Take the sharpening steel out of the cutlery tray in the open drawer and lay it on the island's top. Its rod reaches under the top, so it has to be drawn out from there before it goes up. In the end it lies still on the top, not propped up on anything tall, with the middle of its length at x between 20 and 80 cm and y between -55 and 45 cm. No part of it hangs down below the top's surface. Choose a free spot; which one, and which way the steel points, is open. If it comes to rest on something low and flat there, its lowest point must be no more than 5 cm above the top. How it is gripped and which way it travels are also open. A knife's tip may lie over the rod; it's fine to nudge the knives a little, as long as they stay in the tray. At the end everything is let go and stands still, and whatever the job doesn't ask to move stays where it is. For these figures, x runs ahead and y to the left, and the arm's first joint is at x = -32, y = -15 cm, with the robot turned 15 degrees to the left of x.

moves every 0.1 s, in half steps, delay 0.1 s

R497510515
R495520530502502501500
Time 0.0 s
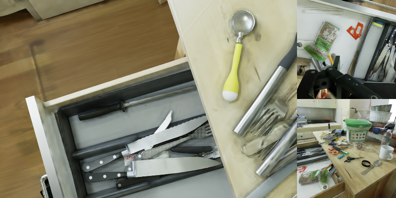C582 R501637174492599510450488586088e395570122

R487542567504506501489
R485562598507510502489
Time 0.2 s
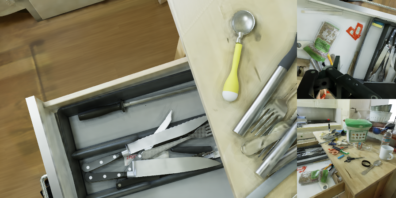C582 R500638176492599510451487586087e395570122

R477582629507514502482
R475596644507516504491
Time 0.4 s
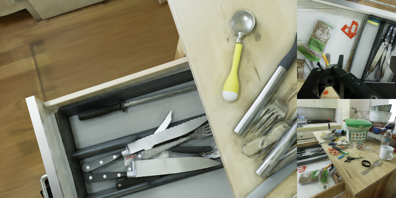C582 R499643185492599513453485587077e397569122

R472602651509516504482
R473604653510516506491
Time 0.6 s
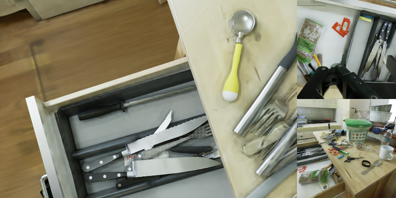C582 R497649193492599515455483588068e400567123

R473604653510518506482
R475604652508518506491
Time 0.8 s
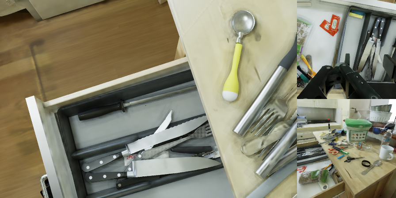C582 R495656205492598518458480589058e405564125

R475606654508518506482
R476608656508518506491
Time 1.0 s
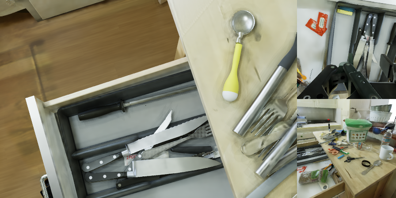C582 R492666219492597522463477590049e413559130

R476610656508518506483
R476610658508516506491
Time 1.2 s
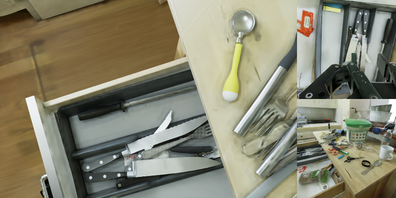C582 R490671227492597524466475591040e419557135

R479612659508516506486
R483616662508514506493
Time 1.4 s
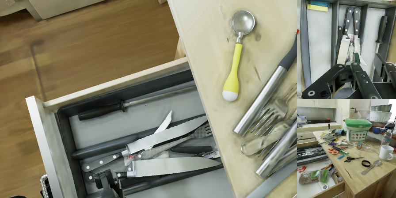C582 R487679237493596526469473591031e428554144

R489618651505512505492
R494620639503510505500
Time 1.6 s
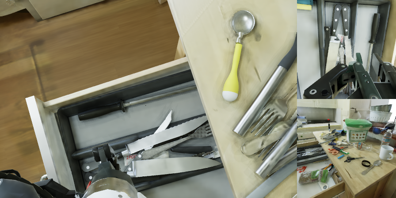C582 R485688250493595529472470591024e438554157

R500604611501508506500
R503584590501506504500
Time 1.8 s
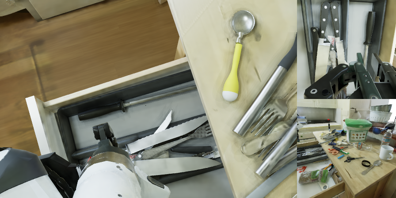C582 R484696258493595529474470592022e446556167

R507552562
R506526542
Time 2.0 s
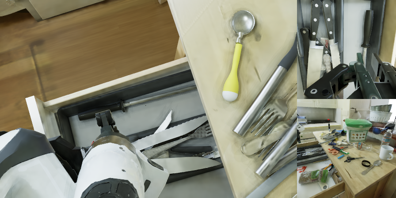C582 R484701261492596528474470592022e450558173

R505506528
R503496520
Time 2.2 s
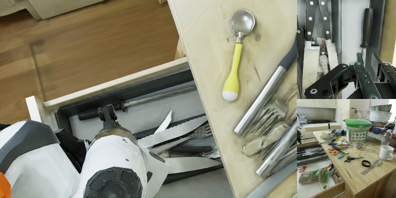C582 R484704263492596528474470592022e452559177

R501494514
R501496512
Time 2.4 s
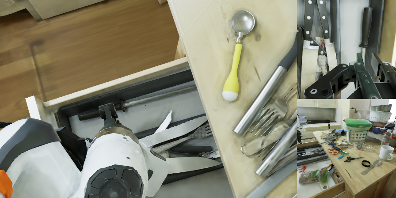C582 R485703264492595529475470592022e452560177

R500498510
R499500506
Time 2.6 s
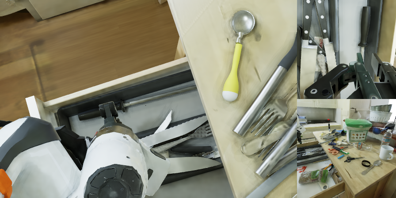C582 R485703265492595529475470592022e452560177

hold
hold
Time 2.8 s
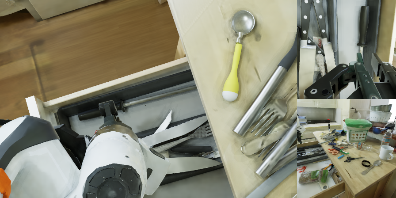C582 R484703265492595530476469592022e452560177

hold
hold
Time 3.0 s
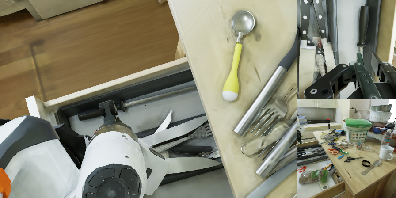C582 R485703265492595530476469592022e452560177

hold
hold
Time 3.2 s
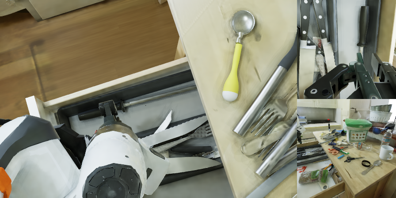C582 R485703265492595530476469592022e452560177

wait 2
R506512509
R512526516
R524556533
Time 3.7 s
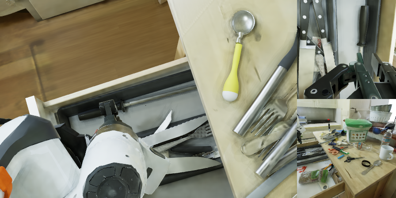C582 R485704266492595530476469592022e453560179

R534582547498500500500
R541608560
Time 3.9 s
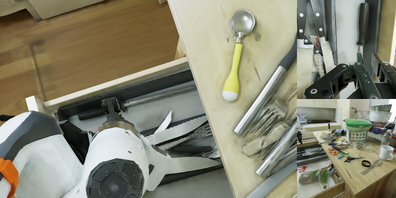C582 R486706268493595530477469592022e455562181

R547624567496498501500
R537630561
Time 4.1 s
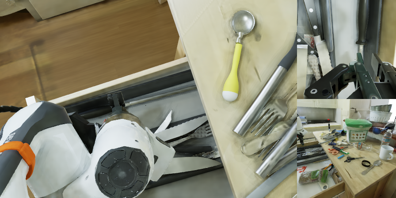C582 R488715273492595529479470593022e461568189

R530630555498494499500
R518606541497494497500
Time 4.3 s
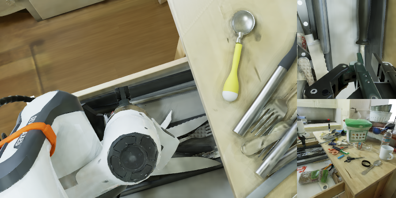C582 R490722276492595529479470593022e465573194

R512582532499494496500
R508556525501492496500
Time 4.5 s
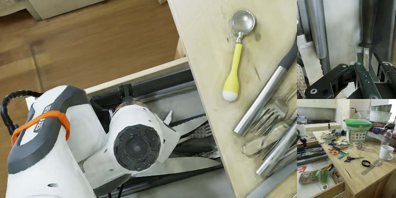C582 R490732278492596528480471594022e469580201

R509538520501492496500
R508520515501492498500
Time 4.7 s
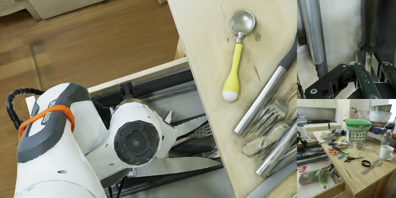C582 R491735279492596528479471593022e470583203

R507508511501494498500
R505504505500494498500
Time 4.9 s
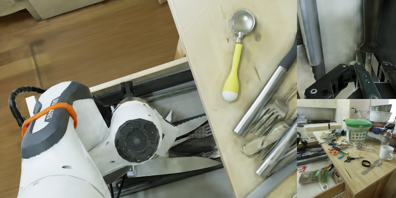C582 R491736281493596528479471593022e471585204

R504504501500492498500
R504504499500492498500
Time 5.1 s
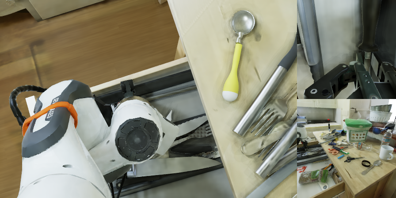C582 R491736281493596529479470593022e471585204

R504504499500492498500
R503504497
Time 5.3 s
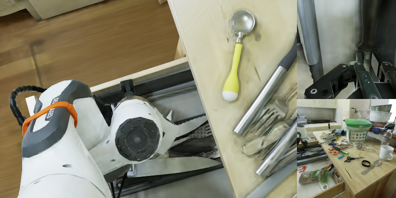C582 R491736281493596529478470593022e471585204

R503504497
R503504497
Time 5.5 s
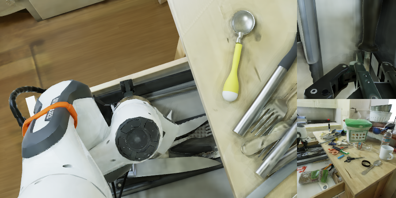C582 R491736281493596529477471593022e471585204

R503504497
R503504497
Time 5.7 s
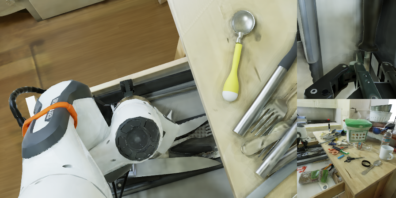C582 R491736281493596529476471592022e471585204

R503504497
R501504498
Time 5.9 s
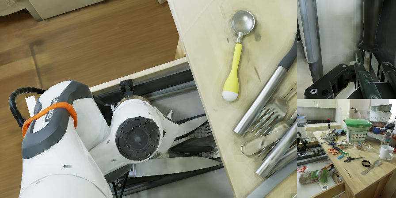C582 R491736281493596529476471592022e471585204

R501504498498502500478
R501504498498502500478
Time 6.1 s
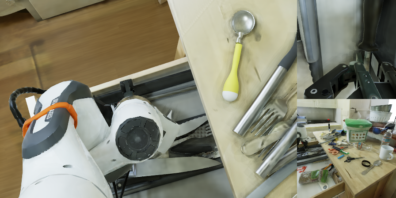C582 R491736281493596528476471592020e471585204

R501502498498502500480
R498500500500500500489
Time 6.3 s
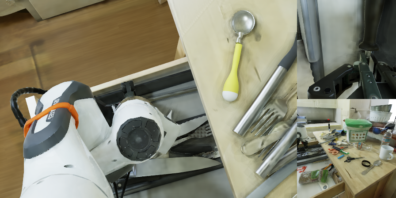C582 R492737281493596528476471593010e471585204

R498500499500500500491
R498500499500500500491
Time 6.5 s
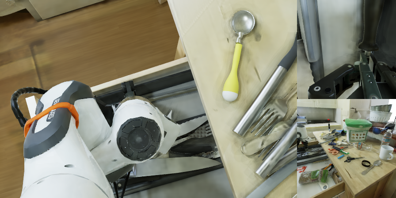C582 R492737281493596528476471593009e471585204

R498500499500500500491
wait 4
R499488494
R500476492
R498450484499502504491
R498426476498502507491
R494392466495506515491
R491364461495510522491
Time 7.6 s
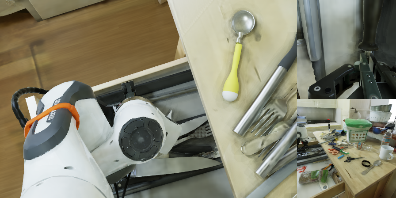C582 R492735280491596527476471593009e471583203

R487366464495512522491
R485378464496510519491
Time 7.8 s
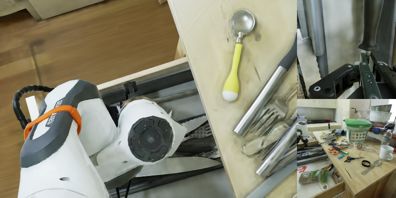C582 R492729279487596526479471594009e469579199

R484412469497508513491
R486442475498506509491
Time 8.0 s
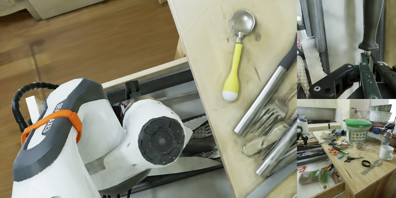C582 R492721277483595526482471594009e467574195

R487462480499506504491
R488472484499504504491
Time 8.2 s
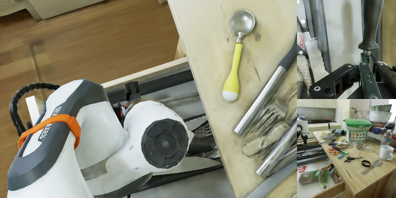C582 R491719276482595526483471594009e466572193

R491472488
R492470492
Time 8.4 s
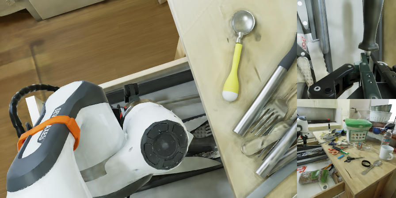C582 R491719275481595525483472594009e466572193

R495470495
R495474495
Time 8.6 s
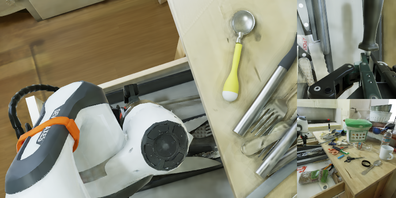C582 R491718275481595525484472595009e465571192

R495484497
R497494497
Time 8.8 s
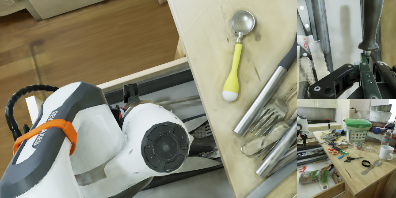C582 R490715275481595526484471595009e464570190

hold
R499506502
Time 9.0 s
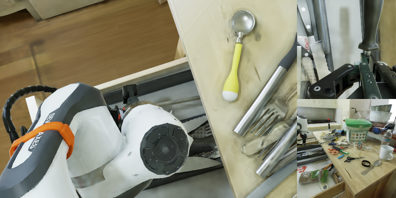C582 R490715274481595525485471595009e464569190

R499506504
R499506506
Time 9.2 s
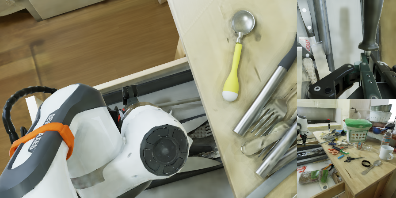C582 R490715274480595525485472595009e464569190

R501506506
R501506506
R503506505
R503506505
R503504505
R503504505
R504502507
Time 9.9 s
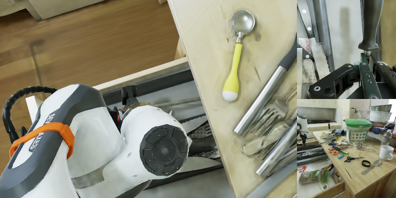C582 R490715274480595525485472595009e464569190

R504502507
R503500505
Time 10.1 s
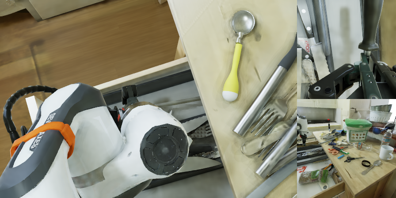C582 R490715274480595525485471595009e464570190

hold
hold
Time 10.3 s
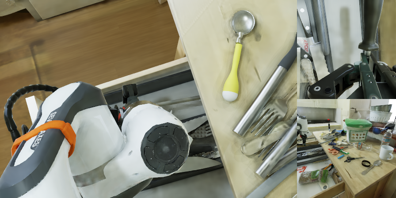C582 R490715275480595526485471595009e464570190

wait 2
R497496497500510498491
R495492497500518498491
R486484493500538498491
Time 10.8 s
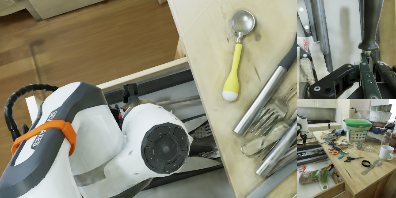C582 R490715275481595526486471595009e464570190

R477476489500554498491
R465466482498570499491
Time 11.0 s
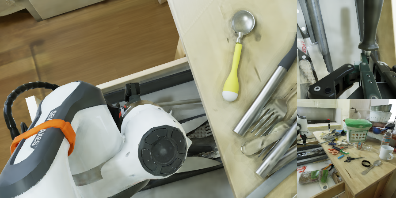C582 R491715276484594529498470596009e463569191

R458454477498580499491
R461442474498586499491
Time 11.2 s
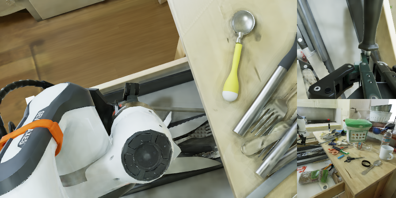C582 R489714276488595530511471595009e461569191

R467432473500588498491
R486420483499576494491
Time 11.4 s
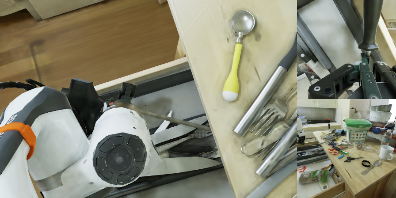C582 R486711276497595532536471589009e454566190

R499412488499564494491
R510404498497558495491
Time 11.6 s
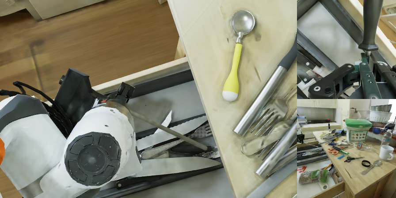C582 R486706277505595531549471582009e449564188

R512408497497552497491
R520400506495556497491
